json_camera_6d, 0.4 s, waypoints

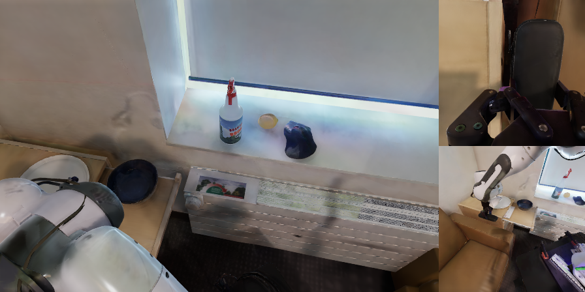R -635 355 939, -2 67 74, -19 72 -66, 52. Camera 988, 0 -61 -79
{"arm": {"position": [-0.635, 0.355, 0.939], "rotation": [0.981, 0.154, -0.115, -0.191, 0.722, -0.665], "gripper": 0.052}}

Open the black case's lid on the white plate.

{"arm": {"position": [-0.633, 0.349, 0.953], "rotation": [0.981, 0.155, -0.116, -0.192, 0.722, -0.665], "gripper": 0.012}}
